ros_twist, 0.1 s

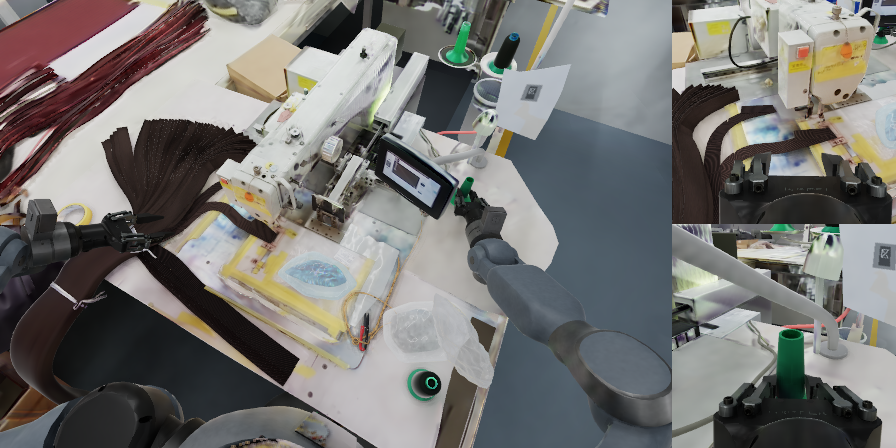R 820 -58 57, 85 37 -37, 40 -92 0, 29. L 283 536 184, 74 -29 -61, -36 -93 0, 55. Camera 130 1 862, 44 24 -87, 47 -88 0

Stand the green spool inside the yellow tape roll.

right_twist: {linear: {x: -0.106, y: -0.035, z: 0.092}, angular: {x: -0.01, y: 0.00, z: 0.15}}
right_gripper: {position: 0.000}
left_twist: {linear: {x: 0.027, y: -0.120, z: 0.026}, angular: {x: -0.03, y: 0.01, z: -0.28}}
left_gripper: {position: 0.055}
